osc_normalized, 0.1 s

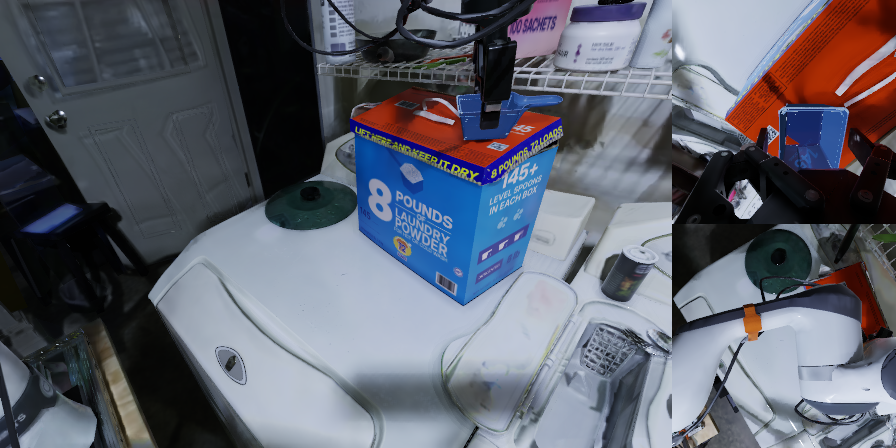R 652 -270 293, 15 1 -99, 82 55 13, 85. Camera 200 -471 436, 53 63 -56, 73 -68 -8

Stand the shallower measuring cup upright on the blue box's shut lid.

[-0.005, -0.002, 0.020, 0.000, 0.000, 0.000, -1.00]
